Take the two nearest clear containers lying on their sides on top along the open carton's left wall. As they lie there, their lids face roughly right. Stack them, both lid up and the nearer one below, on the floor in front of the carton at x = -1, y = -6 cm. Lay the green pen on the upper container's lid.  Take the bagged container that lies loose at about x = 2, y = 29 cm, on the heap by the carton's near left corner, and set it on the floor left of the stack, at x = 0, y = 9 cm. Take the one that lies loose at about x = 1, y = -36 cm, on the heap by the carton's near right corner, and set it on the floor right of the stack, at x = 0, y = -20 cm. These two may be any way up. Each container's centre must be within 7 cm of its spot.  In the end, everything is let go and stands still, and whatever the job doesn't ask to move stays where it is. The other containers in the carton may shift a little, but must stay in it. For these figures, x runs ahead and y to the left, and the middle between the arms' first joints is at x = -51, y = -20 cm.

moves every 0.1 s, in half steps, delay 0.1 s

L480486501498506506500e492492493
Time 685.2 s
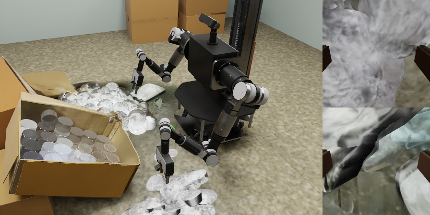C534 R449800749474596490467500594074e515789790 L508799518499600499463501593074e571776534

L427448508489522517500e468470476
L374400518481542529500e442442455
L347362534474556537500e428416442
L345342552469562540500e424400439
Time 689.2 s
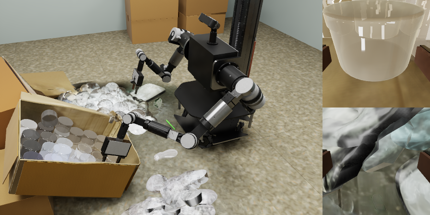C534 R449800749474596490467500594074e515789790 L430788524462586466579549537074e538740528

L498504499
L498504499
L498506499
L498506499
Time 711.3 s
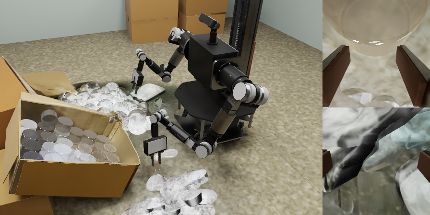C534 R449800749474596490467500594074e515789790 L496821565504596472583512554040e563777550

L496498505
L498498506
L499498504
L497498503
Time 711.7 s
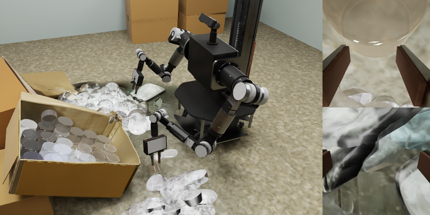C534 R449800749474596490467500594074e515789790 L495821566504596472583512554040e562777551

L496498505
L498498506499502502500
L499498504
L499498504
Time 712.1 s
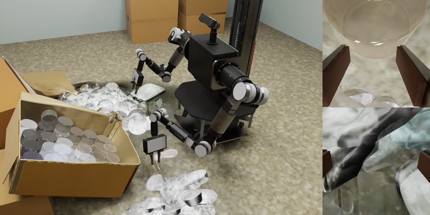C534 R449800749474596490467500594074e515789790 L495821566503596471583513553040e562777552

L497498503
L497498503
L498500506
L498500506
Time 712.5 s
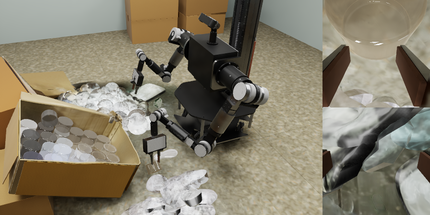C534 R449800749474596490467500594074e515789790 L494821567503596471584513553040e562777552

L496498505500502500500
L497498503
L499498504
hold
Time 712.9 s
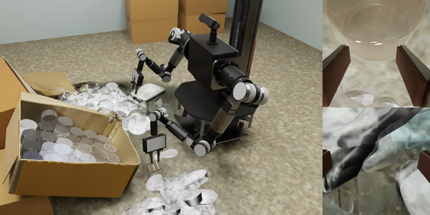C534 R449800749474596490467500594074e515789790 L494820568503596471584513553040e561776553

L499498504
L497500503
L497500503
L498498506499502502500
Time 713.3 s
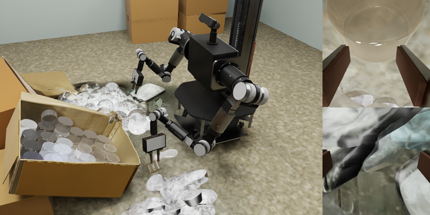C534 R449800749474596490467500594074e515789790 L494820569503596471584513553040e561776553

L498498506
L499500504
L497500503
L497500503
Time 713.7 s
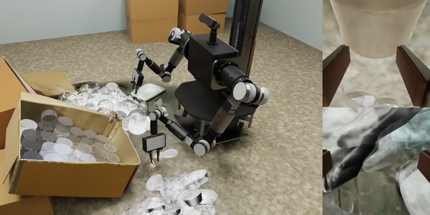C534 R449800749474596490467500594074e515789790 L493820570502596471584514552040e561776553

L498498506
L498498506
L497500503498502499500
L497500503
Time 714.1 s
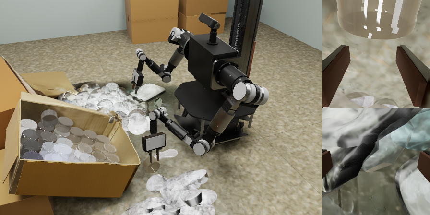C534 R449800749474596490467500594074e515789790 L493820570502596471585514552040e560776554

L498498506
L498498506
L497500503
L497500503
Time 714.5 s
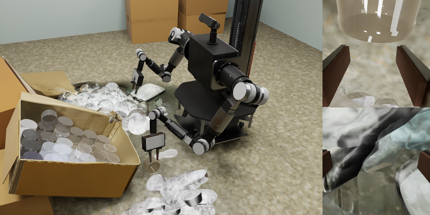C534 R449800749474596490467500594074e515789790 L492820571502595470585514551040e560776555

L498500506
L498500506500502500500
L497500503
L497498503
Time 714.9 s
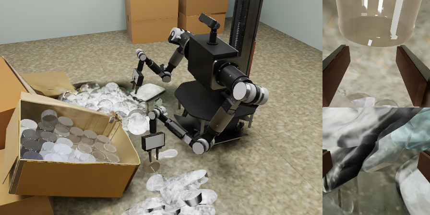C534 R449800749474596490467500594074e515789790 L492821572502595470585514551040e559776556

L498498506e502504511
L498500506e502504511
L498502506500502500500
L499500504
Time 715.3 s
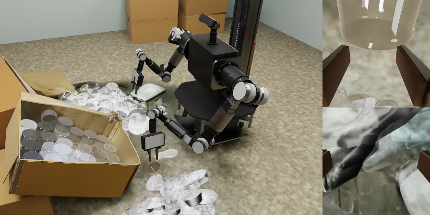C534 R449800749474596490467500594074e515789790 L491821573502595470585514550040e559776557

L499500504
L498500506
L498500506
L497500503
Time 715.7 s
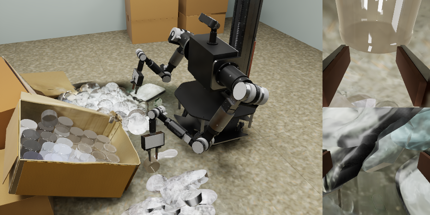C534 R449800749474596490467500594074e515789790 L491821574502595470586514550040e559776558

L497498503499502502500
L496498505
L499500504
hold
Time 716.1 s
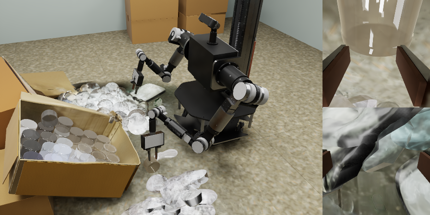C534 R449800749474596490467500594074e515789790 L490821575500595470586515549040e559775558

hold
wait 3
L497500503506500500517
L495498507511500498517
L496496505511502498505
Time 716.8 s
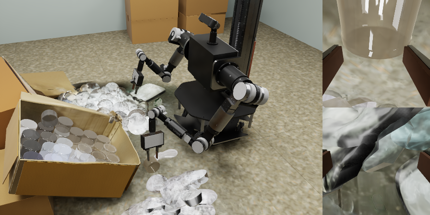C534 R449800749474596490467500594074e515789790 L490821576501596473586513549055e559775558

L495496502511502500500
L495498502509500499500
L497498503506500500500
L497498503506500500500
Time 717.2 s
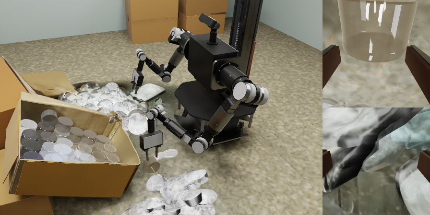C534 R449800749474596490467500594074e515789790 L489820577501598480586509550057e558775557

L499500502507500498517e496494482
L497498501507500498517e496492477
L496496501506500500500
L497498503508500501500
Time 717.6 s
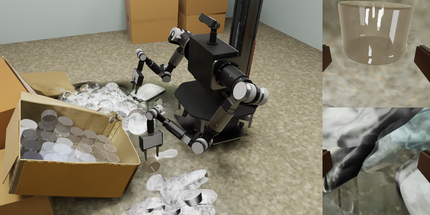C534 R449800749474596490467500594074e515789790 L488820577502599486586506550074e558774554

L497498503508502501500
L497498501507502498500
L497498501507500498500
L497498503508500501500
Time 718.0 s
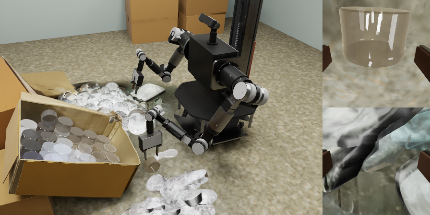C534 R449800749474596490467500594074e515789790 L488819578502600492587502550074e558774553

L499498504506500500500e498494482
L499500502503546497500e489480455
L499500497502594494500
L499500496502602494500
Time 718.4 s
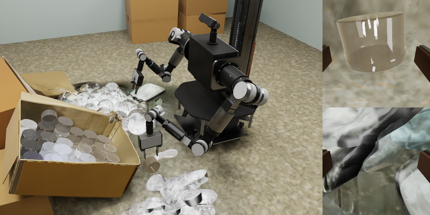C534 R449800749474596490467500594074e515789790 L487819579502600496597499525074e556771547

L499498496501600496500
L499498496501600496500
L499498496502602494500e491482478
L498498495501600496500e495490490
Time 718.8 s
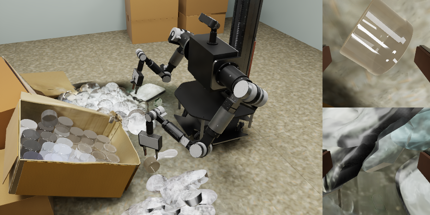C534 R449800749474596490467500594074e515789790 L487819579502600496584496447074e553764536

L500502500502600494500
L501500498501554496500
L499498497500508500500e503506503
Le505510508
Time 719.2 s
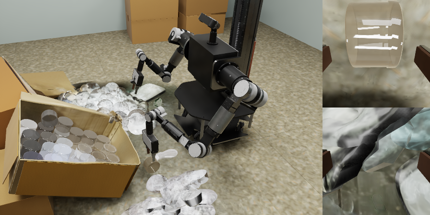C534 R449800749474596490467500594074e515789790 L487819578503600495545495411074e551761533

hold
hold
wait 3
L501512498
L501524496
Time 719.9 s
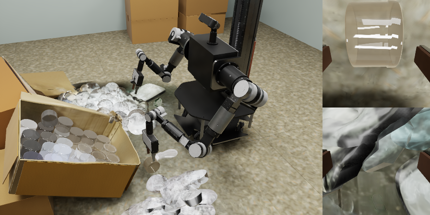C534 R449800749474596490467500594074e515789790 L487819579503600496545495411074e552763535

L501524496500498500500e520530526
L501522498e521536535
L503524503
L502514501
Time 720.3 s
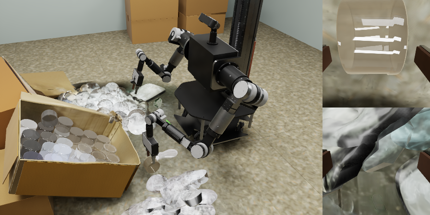C534 R449800749474596490467500594074e515789790 L487824578502600496545495411074e555767538

L502512501
L502518501e514520526
L500514500e514524531
L501508503500500500492
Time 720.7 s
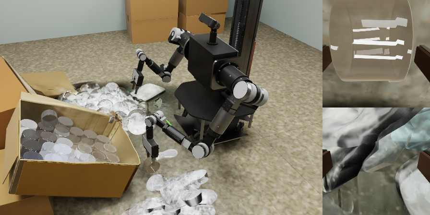C534 R449800749474596490467500594074e515789790 L487827578502600495545495411074e557770541

L502502501500500500492
L502500501500500500484
L500500500500500500484
L500500500500500500484
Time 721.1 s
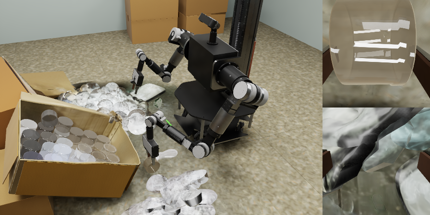C534 R449800749474596490467500594074e515789790 L487828578502600495545495411061e558771542

L500500500500500500492
L500500500500500500492
L506472489500500500492
L512444479
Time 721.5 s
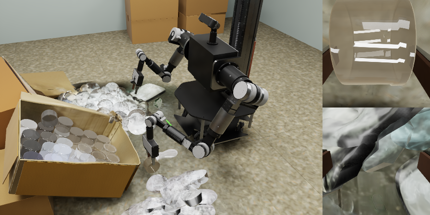C534 R449800749474596490467500594074e515789790 L487827578502600495545495411061e558771543

L505466487499452502490
L499494497498404506490
L501500504498398506490
L502500505499400504490
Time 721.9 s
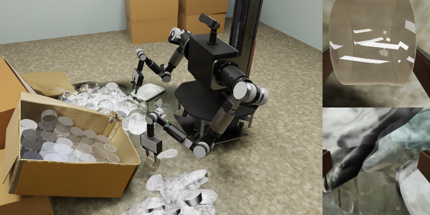C534 R449800749474596490467500594074e515789790 L488821575502600495582495442061e559774547

L501502504499398504490
L501502504498398506490
L501500504498398506490e511512546
L501500503500398506490e507508539
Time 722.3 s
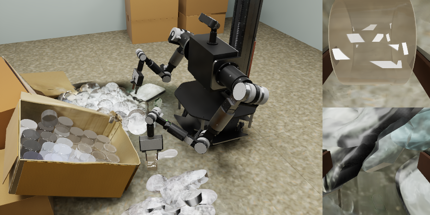C534 R449800749474596490467500594074e515789790 L489821575502600495598499520061e562778561

L502500501499446504490
L501502504500492500490
hold
hold
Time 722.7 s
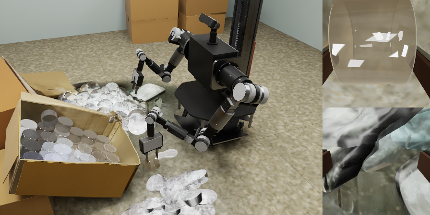C534 R449800749474596490467500594074e515789790 L489821575502600495586501552061e563779565

hold
L501500498500498500490e501500498
L502500494502492501490e501500492
L502502490502484501490e504502482
L501506485501478503490e505502474
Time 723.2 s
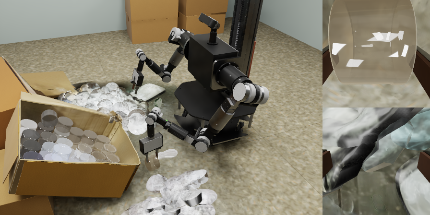C534 R449800749474596490467500594074e515789790 L489821575502600496583500556061e563779564

L502506482501472503490e508502467
L506506479502468501490e509502463
L506506477503464503490e511502459
L507506475503460503490e514502456
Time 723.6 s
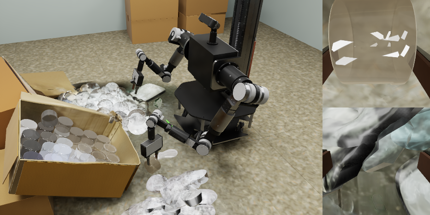C534 R449800749474596490467500594074e515789790 L490822571501600498568501573061e565779557

L510508474504460501490e512500455
L511506474504460499490e513498454
L511504474504458499490e513496454
L511502474502460501490e514496456
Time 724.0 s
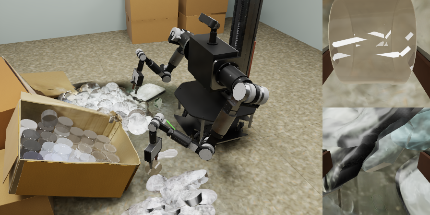C534 R449800749474596490467500594074e515789790 L492824566500600502541498591061e568779547

L513502477503464499490e513496458
L511502481504466499490e512494462
L511500483503470499490e510494467
L509500486503476499490e507494475
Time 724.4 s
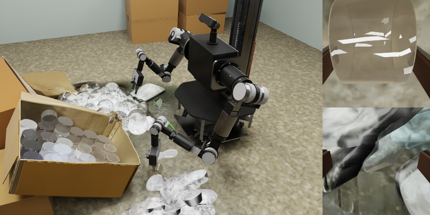C534 R449800749474596490467500594074e515789790 L494824561500600504514496599061e570778539

L506500489503484499490e507496481
L505502493501492498490e502498490
Le501498496
hold
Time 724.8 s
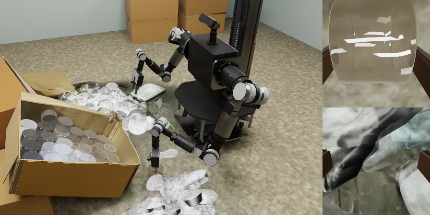C534 R449800749474596490467500594074e515789790 L495824560500600506504494600061e572778535

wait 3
L500506500
L500514500
L502516501
L502516501
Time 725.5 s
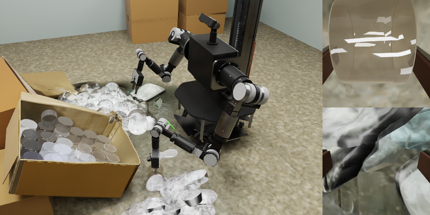C534 R449800749474596490467500594074e515789790 L495826560500600506503494600061e572778535

L503510499500500500514
L503502499500500500514
L500500500500500500506
hold
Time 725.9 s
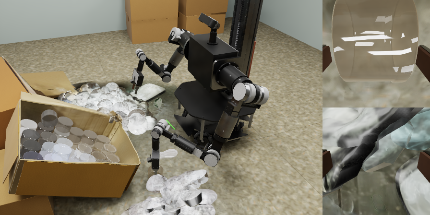C534 R449800749474596490467500594074e515789790 L496828560500600506503494600074e572778535

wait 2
L500458500
L498414499
L492402497
L493402495
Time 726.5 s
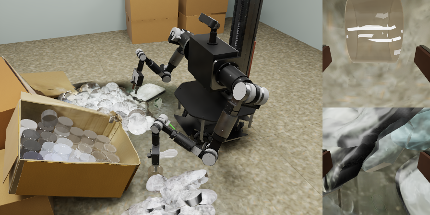C534 R449800749474596490467500594074e515789790 L496816559501600505503495600074e569775535

L491402495
L487402495499500504500
L480404491496498511500
L473406486496498516500
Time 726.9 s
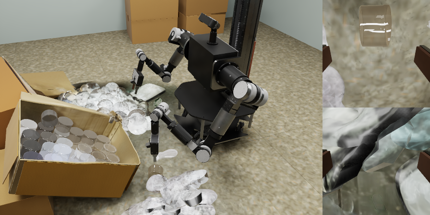C534 R449800749474596490467500594074e515789790 L494794558498600504503496600074e560769534

L462422482492498523500
L455434477489496530500
L458448476488496532500
L457458478488496532500
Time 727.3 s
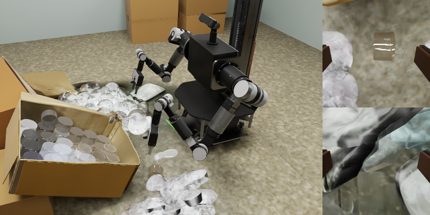C534 R449800749474596490467500594074e515789790 L485778553479598498501503600074e555764531

L459462477489496530500
L459462477489494530500
L458462476489494530500
L459462479487496529500
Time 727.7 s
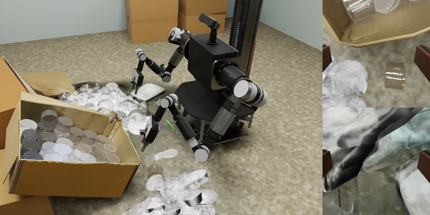C534 R449800749474596490467500594074e515789790 L476769548456589488496511599074e557763527

L479480488493498514500
hold
Le501506509
Le501506509
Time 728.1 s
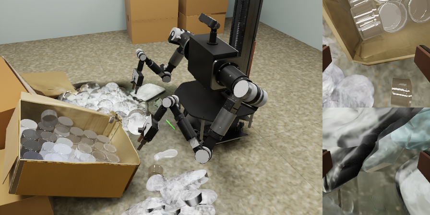C534 R449800749474596490467500594074e515789790 L472765546448584484493515599074e558763525

hold
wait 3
L494506500500498500500e499502502
L476522496503490499500e495498507
L456544493503480497500e488496510
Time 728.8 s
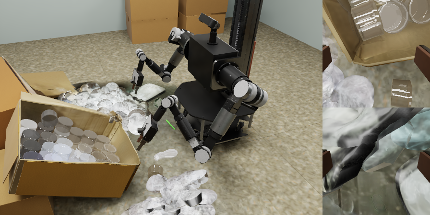C534 R449800749474596490467500594074e515789790 L470767546448584483491514599074e557763526

L443560488504474495500e483492513
L438572482504470495500e479490516
L440576478501468496500e479490518
L448576475499470497500e479490516
